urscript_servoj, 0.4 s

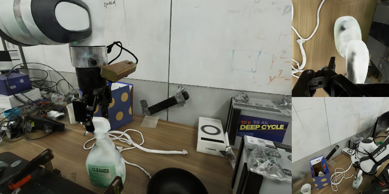R joints -6 -13 15 -171 9 158 -101, 314 36 239, -1 0 -100, -98 -18 1, 71. Camera 22 -267 468, 84 42 -35, 44 -90 -2
servoj([-0.1023, -0.2314, 0.2563, -2.9774, 0.1623, 2.7640, -1.7672])
rq_move(39)

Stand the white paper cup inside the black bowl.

servoj([-0.0653, -0.4751, 0.2789, -2.9222, 0.1778, 2.4829, -1.7222])
rq_move(138)
